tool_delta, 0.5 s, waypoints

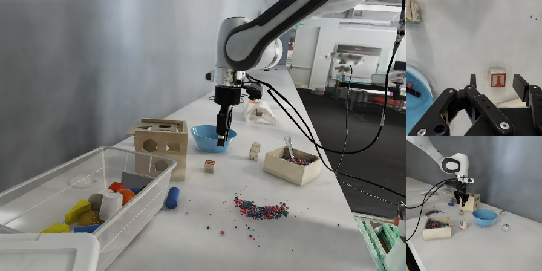R 82 265 808, 0 100 -1, -23 -1 -97, 57. Camera 363, 3 30 95, 100 -9 0

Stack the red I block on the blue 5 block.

R478518511501500502503
